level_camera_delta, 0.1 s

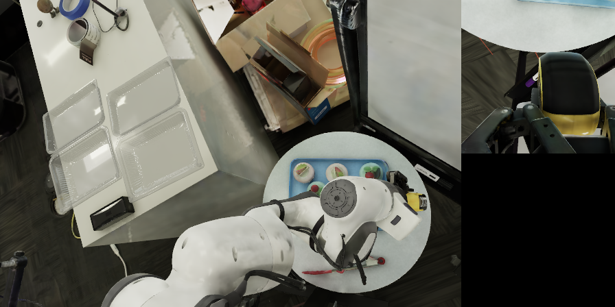R 103 921 38, 43 90 1, 1 -2 100, 51. Camera 717, -37 91 19, 93 38 0

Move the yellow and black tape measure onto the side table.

R519544493499509500483
